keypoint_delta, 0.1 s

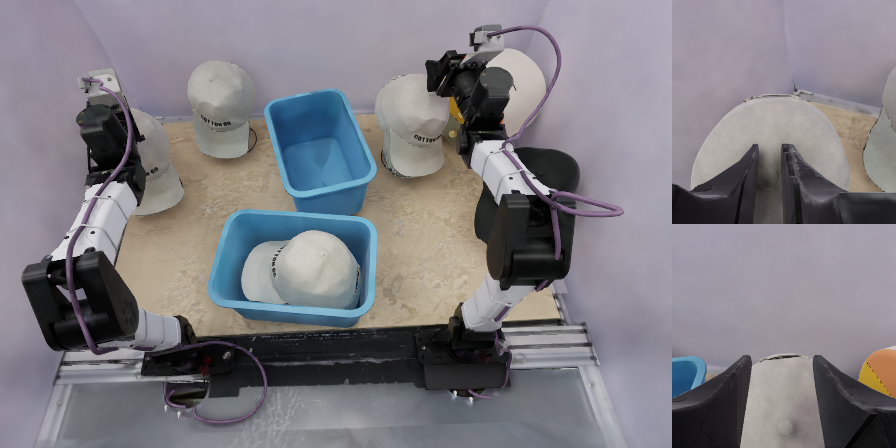R 222 536 716, -24 -15 96, 96 13 26, 46. L -481 583 604, -44 9 89, 89 15 43, 16. Camera 893, -1 87 50, 100 1 0

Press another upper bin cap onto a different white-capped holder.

R500500500500500500500499500 L487523510472490488501496499
